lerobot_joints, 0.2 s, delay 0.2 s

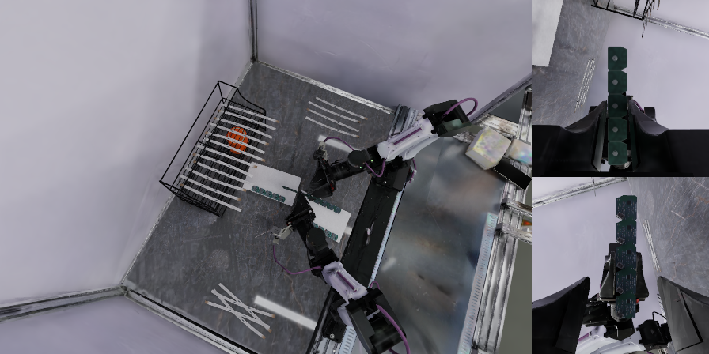R joints 44 78 23 42 2 99, 265 -11 178, 73 65 -21, -26 -2 -97, 80. L joints -39 84 24 48 2 -99, 291 20 166, 74 -64 -22, 28 -1 96, 23. Camera 305 291 1142, 12 -28 -95, -91 -42 1
{"right_j1.pos": 43.7, "right_j2.pos": 77.9, "right_j3.pos": 23.1, "right_j4.pos": 42.4, "right_j5.pos": 2.3, "right_j6.pos": 99.2, "right_grip.pos": 99, "left_j1.pos": -38.6, "left_j2.pos": 84.3, "left_j3.pos": 23.8, "left_j4.pos": 48.3, "left_j5.pos": 2.3, "left_j6.pos": -99.0, "left_grip.pos": 29}

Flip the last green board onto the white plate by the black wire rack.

{"right_j1.pos": 43.7, "right_j2.pos": 77.9, "right_j3.pos": 23.1, "right_j4.pos": 42.5, "right_j5.pos": 2.3, "right_j6.pos": 99.2, "right_grip.pos": 50, "left_j1.pos": -38.6, "left_j2.pos": 84.3, "left_j3.pos": 23.8, "left_j4.pos": 48.3, "left_j5.pos": 2.3, "left_j6.pos": -99.0, "left_grip.pos": 0}
